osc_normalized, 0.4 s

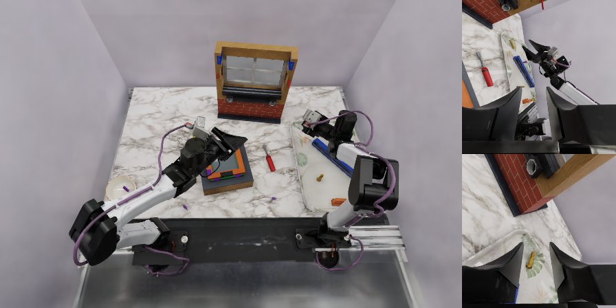R 451 -286 143, 78 56 -29, 59 -48 64, 41. L 272 5 264, 74 -66 -12, -14 -32 94, 40. Camera -167 47 949, 50 -1 -87, -2 -100 0

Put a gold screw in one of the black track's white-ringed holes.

[0.019, -0.204, -0.166, 0.212, 0.312, -0.233, 0.02, 0.000, 0.000, 0.000, 0.000, 0.000, 0.000, 0.04]
